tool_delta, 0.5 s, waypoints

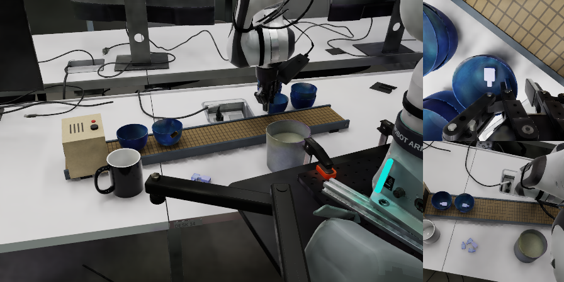R 186 626 1189, 9 99 13, -60 16 -79, 25. Camera 667, 0 54 84, 100 0 0

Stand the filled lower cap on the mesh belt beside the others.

R499496491501500500501
